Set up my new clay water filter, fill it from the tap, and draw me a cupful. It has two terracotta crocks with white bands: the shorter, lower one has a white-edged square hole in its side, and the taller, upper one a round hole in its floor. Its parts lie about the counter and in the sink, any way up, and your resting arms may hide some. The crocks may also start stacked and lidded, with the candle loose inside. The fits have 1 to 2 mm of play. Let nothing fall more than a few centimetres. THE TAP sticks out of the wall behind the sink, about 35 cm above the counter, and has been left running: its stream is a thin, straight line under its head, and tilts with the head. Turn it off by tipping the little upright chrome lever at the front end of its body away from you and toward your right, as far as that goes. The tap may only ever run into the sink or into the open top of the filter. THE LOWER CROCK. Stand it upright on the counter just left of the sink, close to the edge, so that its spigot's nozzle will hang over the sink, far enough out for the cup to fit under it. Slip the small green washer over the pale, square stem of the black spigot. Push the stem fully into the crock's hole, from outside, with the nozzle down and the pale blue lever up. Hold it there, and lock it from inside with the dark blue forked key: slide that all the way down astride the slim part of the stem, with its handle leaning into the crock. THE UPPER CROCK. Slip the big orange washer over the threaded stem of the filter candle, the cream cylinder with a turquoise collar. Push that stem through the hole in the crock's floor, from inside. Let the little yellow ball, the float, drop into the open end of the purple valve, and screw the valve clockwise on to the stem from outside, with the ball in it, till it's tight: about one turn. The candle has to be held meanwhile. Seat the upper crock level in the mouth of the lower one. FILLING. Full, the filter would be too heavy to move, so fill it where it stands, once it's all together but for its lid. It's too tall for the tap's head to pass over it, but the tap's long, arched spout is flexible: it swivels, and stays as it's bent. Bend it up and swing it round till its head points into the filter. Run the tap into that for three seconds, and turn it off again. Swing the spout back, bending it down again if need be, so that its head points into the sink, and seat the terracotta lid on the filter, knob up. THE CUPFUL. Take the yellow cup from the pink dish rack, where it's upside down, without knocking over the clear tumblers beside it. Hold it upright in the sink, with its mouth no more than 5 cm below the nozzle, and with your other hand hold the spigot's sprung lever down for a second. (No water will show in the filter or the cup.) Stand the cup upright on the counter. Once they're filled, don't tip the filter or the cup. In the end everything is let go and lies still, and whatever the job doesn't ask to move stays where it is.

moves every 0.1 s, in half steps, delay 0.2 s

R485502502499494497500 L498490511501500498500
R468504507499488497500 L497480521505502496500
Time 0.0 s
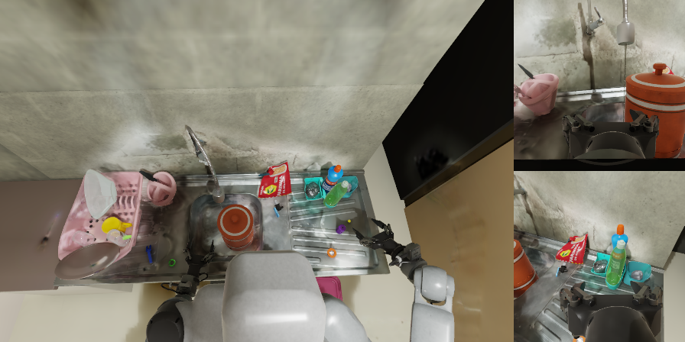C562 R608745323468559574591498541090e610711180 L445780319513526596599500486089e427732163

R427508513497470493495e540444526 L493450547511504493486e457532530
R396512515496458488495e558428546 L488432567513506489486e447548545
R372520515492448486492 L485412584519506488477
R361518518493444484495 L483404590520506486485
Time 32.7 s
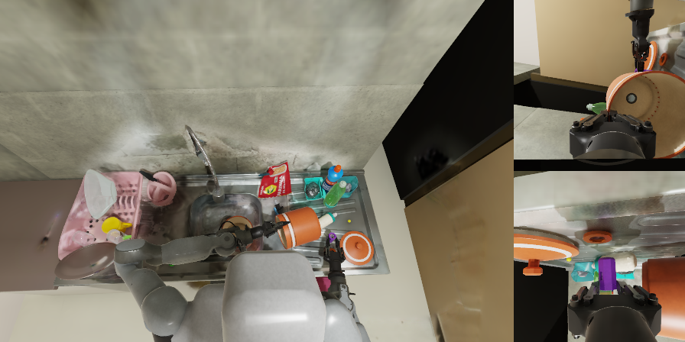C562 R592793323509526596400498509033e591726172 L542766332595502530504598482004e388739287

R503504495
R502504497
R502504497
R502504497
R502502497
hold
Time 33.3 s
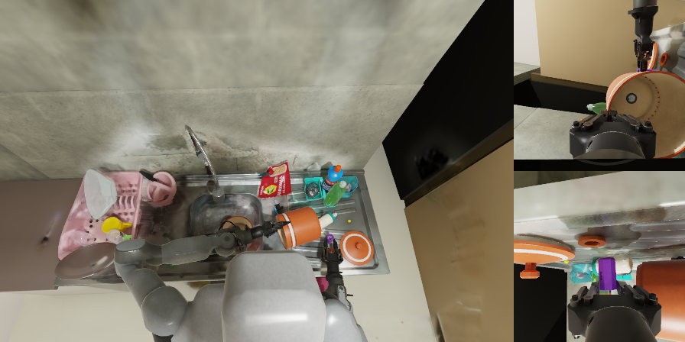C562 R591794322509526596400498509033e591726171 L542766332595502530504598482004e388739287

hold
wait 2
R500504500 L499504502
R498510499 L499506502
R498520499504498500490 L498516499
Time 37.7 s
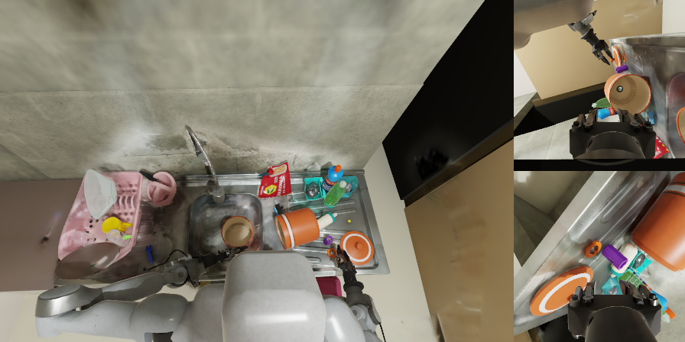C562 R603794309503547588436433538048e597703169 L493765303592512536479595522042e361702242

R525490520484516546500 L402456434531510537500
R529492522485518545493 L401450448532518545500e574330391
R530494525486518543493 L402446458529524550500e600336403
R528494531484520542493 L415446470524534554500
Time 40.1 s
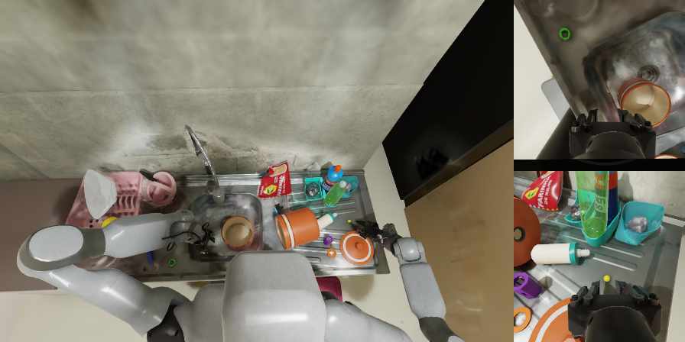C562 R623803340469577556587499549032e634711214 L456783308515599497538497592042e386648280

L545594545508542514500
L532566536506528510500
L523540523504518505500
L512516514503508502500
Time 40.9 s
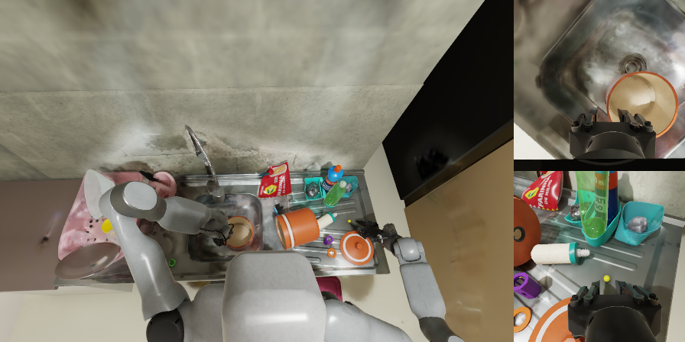C562 R623803340469577556587499549032e634711214 L466806319501600501569499572042e413658312

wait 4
R498508503 L502506501
R496514507 L502512501500498500500
R491524518 L501530498501494498500
R486532527 L500544496501492498500
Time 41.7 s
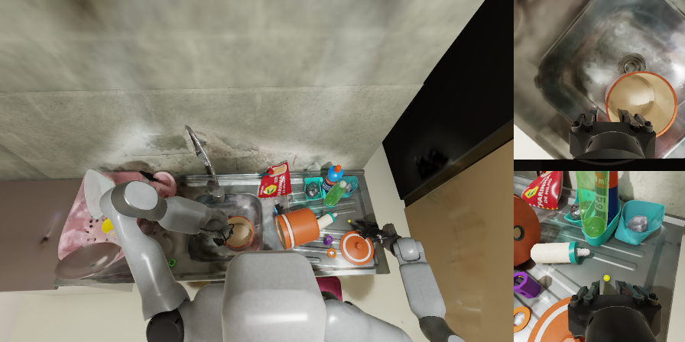C562 R623804340469577556587499549032e634711215 L466807319501600501569498572042e414658313

R487526522 L498554492500492500500
R491518515 L501558494501490498500
R496508511 L500552496500494500500
R499502506 L498542496
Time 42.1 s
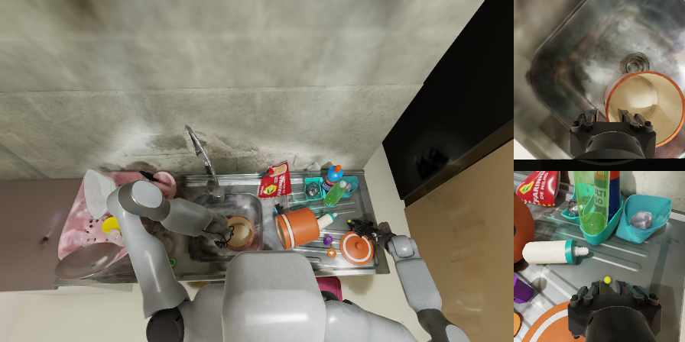C562 R621810344469577556587499549032e636711220 L467815319502600503565496576042e414665316

R500498504499500502474 L499528502
R500498504499500502474 L497520501
R498498503500500500483 L497510501500500500460
R499498502500500500494 L497504501500500500460
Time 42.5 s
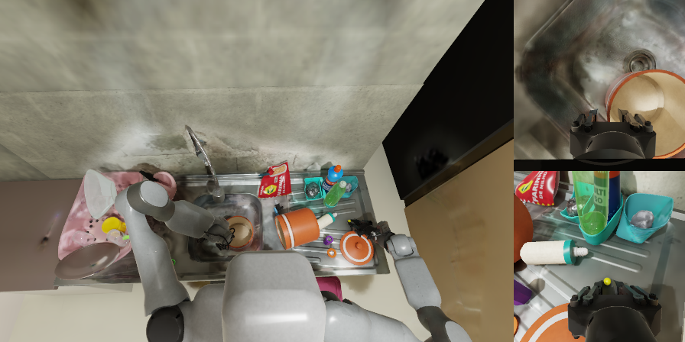C562 R621811344468577555587500550018e636711222 L467822318502600502564497577042e416672319

R499500502500500500494 L499502502500500500470
R500500500500500500494 L499502502500500500490
hold
hold
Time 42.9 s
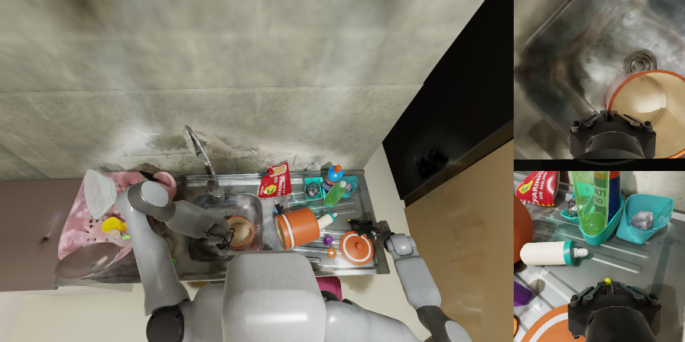C562 R621811345468577555587500550013e636711222 L467823318502600502564497577006e416672319

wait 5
R500492500 L500492500
R500484500 L500484500
R490464494502494501490 L498462499
R480452486502490501490 L497446498501498498496
R449444460500476500490 L464438478503484483496
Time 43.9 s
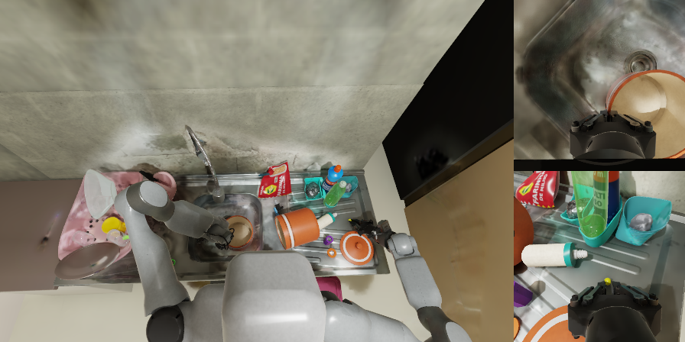C562 R621808345468577555586500550013e636711220 L466821318502600502564497577006e413670317

R420444436500460500490 L428438457505472473496
R407446426502454501490 L400436441500460469496e350440353
R410448425502454501490 L410428440497456466496e371438325
R415462428500460500490 L418418463494448471496
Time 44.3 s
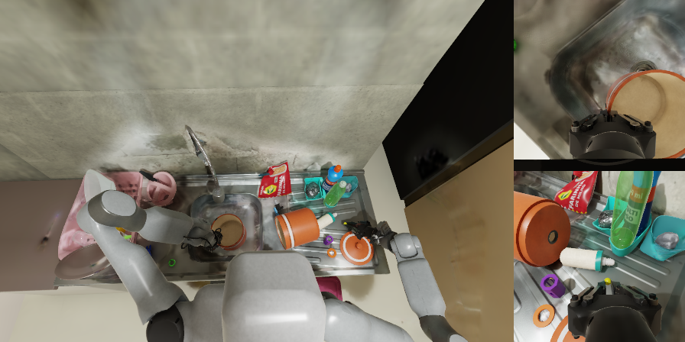C562 R609797335456577547573500568013e634709214 L457810313515599505552488585006e395661301

R421476434500464500490 L433414476489444475496
R439492450500474500490 L445410498486440485496
R460502469500484500490 L450412510482436494496
R481504484500494500490 L455432520482436503496
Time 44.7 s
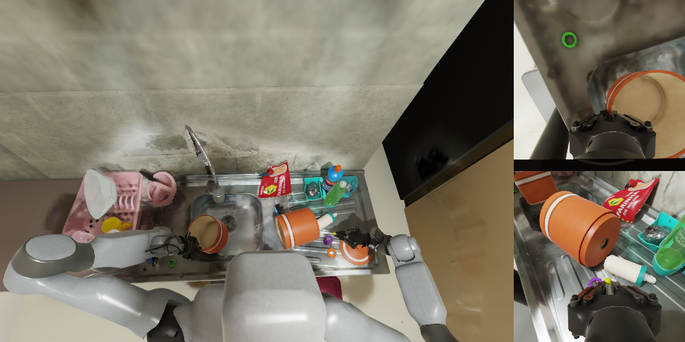C562 R593790322445577534552500585013e633707210 L441794305531595507513488598006e377650268

R492502493 L459454522480436509496
L463478522480438514496
L468490530483438518496
L469506528486440520496
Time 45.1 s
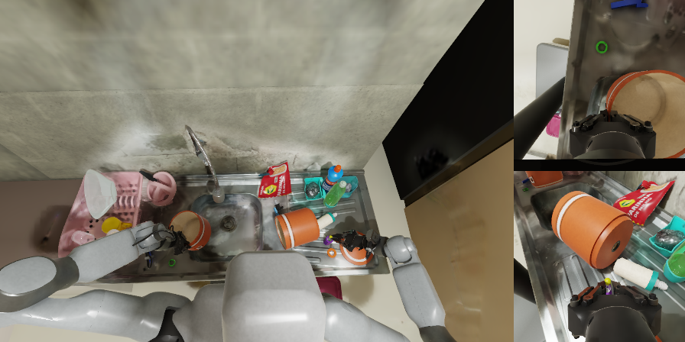C562 R589791319444577531548500588013e632707209 L432782307525597506466503594005e378642255

L470518526489444522496e524492561
L474524520490452520496e540480573
L473524514493460519496
L481516508495472513496
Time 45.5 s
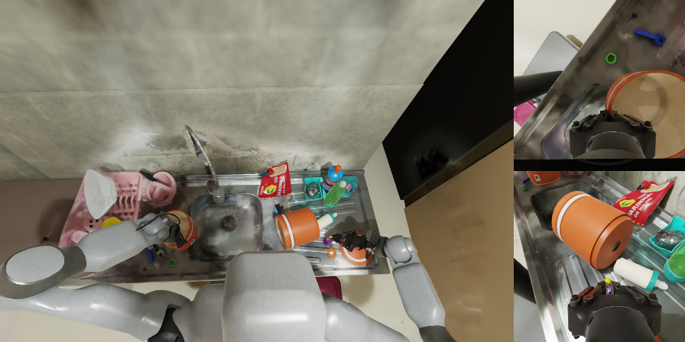C562 R589791319444577531548500588013e632707209 L426784313508600504428503569005e381642262

L490510506497484510496e550472549
L494502506500492504496e547468535
L493500500
hold
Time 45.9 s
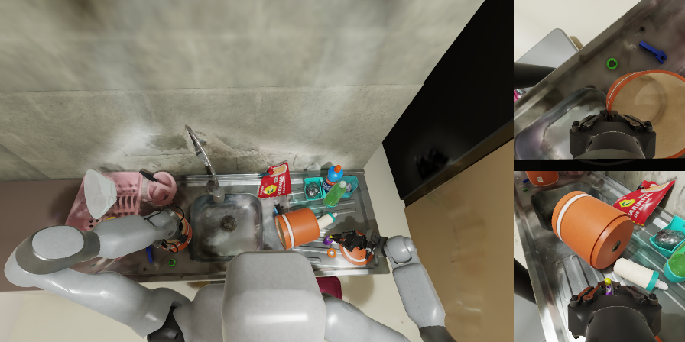C562 R589791319444577531548500588013e632707209 L422787314500600502416499555005e387639272

hold
hold
R500506500 L502502501
R501510498 L502504501
R501518498 L501514503500498500496e529490529
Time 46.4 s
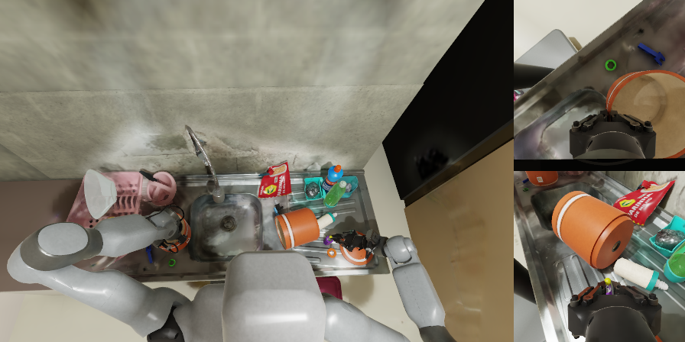C562 R589791319444577531548500588013e632707209 L422788314499600501416498554006e390638274

R503526499 L503520507500494500496e535492539
R501522498 L498524499499494502496
R503516499 L500524500499494502496
R502506501500500500514 L503518502
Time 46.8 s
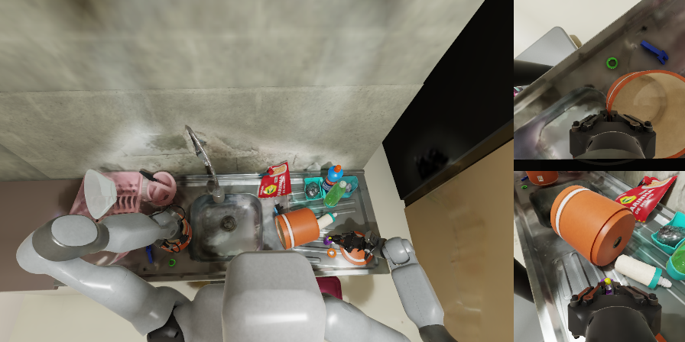C562 R589795318444577531548500587013e633707209 L422791315499600501415499552006e393637279

R501502503500500500510 L502512504
R500498504500500500507 L501504503e512496512
R501498503 Le513494510
hold
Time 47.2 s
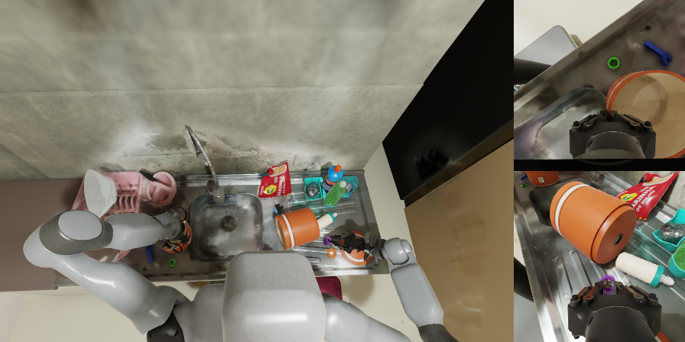C562 R589796318444577531548500587022e633707210 L423794315499600501414498550005e393639282

hold
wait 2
R501490503 L498502499500500500538
R501482503 L498502499500500500538
R501464514502508504500 L501500498500500500530
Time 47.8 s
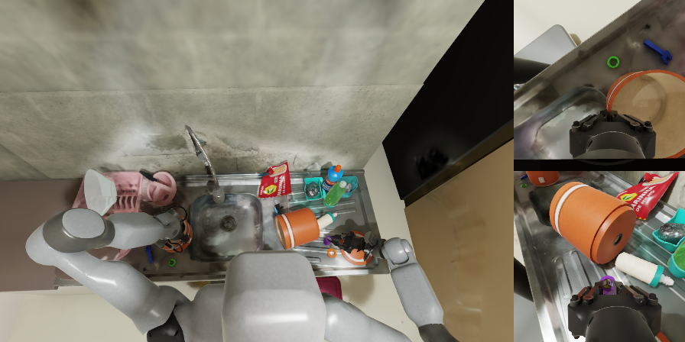C562 R590796318444577531548501587022e633707210 L423794315499600501414498550009e395638283

R498452522503516507500 L500500500500500500511
R495450560504538516509 L500492500
R491452593504556528509 L500482500
R479458609503556534514 L503458499e521462473
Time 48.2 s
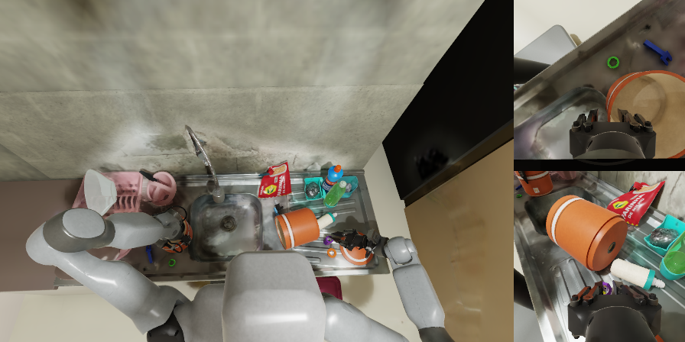C562 R590789323444574537557502582023e632708208 L422794315499600501414498550042e395638282

R468460616501550538509 L503442499e531450460
R448462618496538537513 L499434502
R436464615493530535508e534496592 L498434499
R412480597489518531512e542464613 L500450500
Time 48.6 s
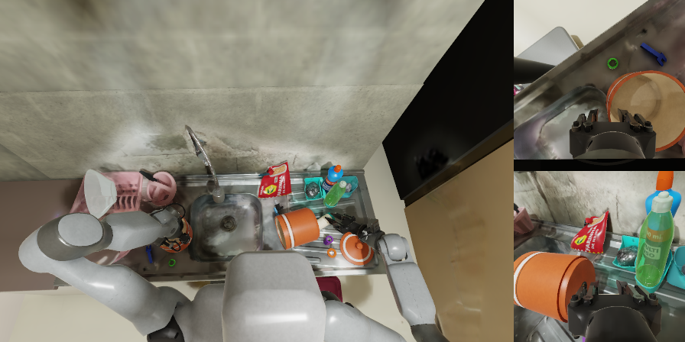C562 R585781345446560559582520554038e632715212 L423785315499600501414498550042e399632277

R391504573484508527508 L502468501e540466484
R389524546478498517512 L501486498e545472503
R396534529473490507508 L497494501
R412540515467482489510
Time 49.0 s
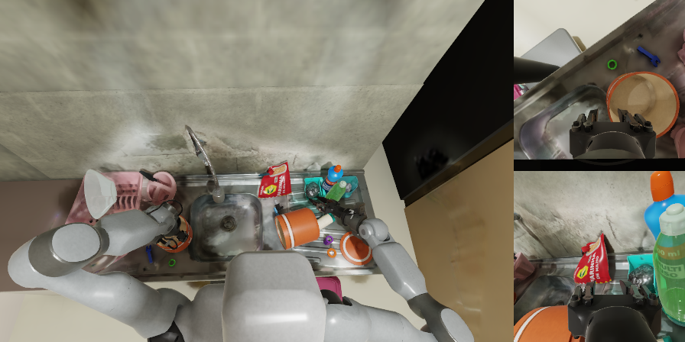C562 R567777363442553562581545538052e638708234 L423777315499600501414498550042e403625271

R426550503462474475507
R424560494461470460506 Le525490508
R421572488460470450500 Le529488510
R418572474467472446500
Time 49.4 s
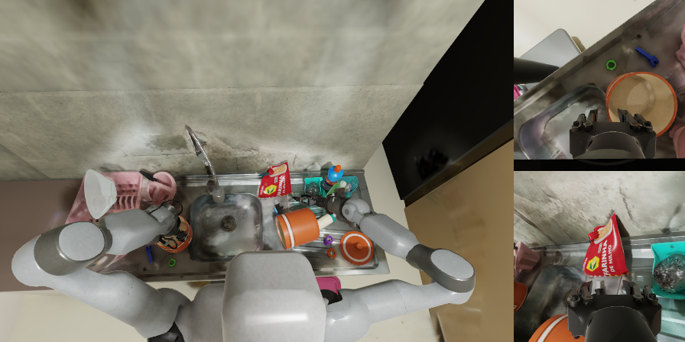C562 R551785367440569541580549534063e634682270 L423776315499600501414498550042e406623271

R423574466475474443500
R441558462482480459500
R458538473490484473500
R487520487496494488500e446480535 Le519494507
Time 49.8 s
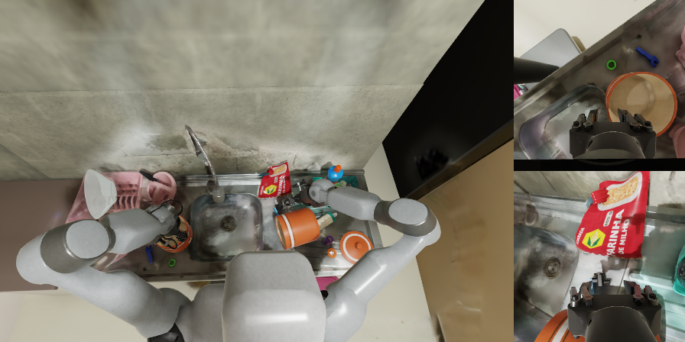C562 R538798362465592516588526539065e613667301 L423776315499600501414498550042e409622272

R491508495e472484516 Le516494505
R504504500
hold
hold
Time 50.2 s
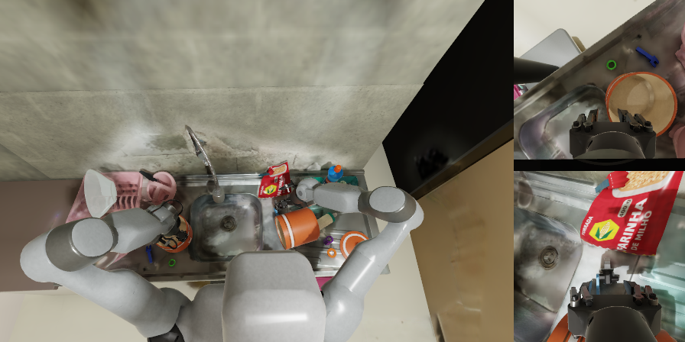C562 R534801360472595512588521542065e603663309 L423776315499600501414498550042e411622273

hold
R500508500
R498516499
R494534499
R491544499e472516528
R491540499e470510526
